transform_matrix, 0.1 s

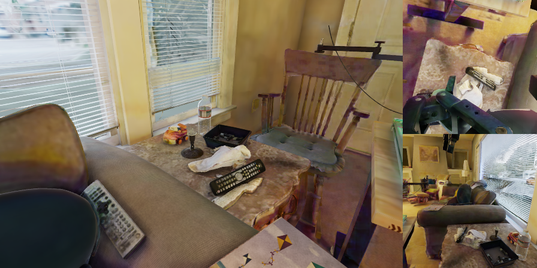R 360 -35 577, -22 21 -95, -16 95 25, 88. Camera 219 780 476, 51 -75 -42, -82 -57 1
matrix: -0.960 -0.165 -0.224 0.360 -0.212 0.955 0.207 -0.035 0.180 0.247 -0.952 0.577; gripper: 0.088

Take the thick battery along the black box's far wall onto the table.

matrix: -0.968 -0.150 -0.200 0.423 -0.188 0.965 0.182 -0.039 0.165 0.214 -0.963 0.547
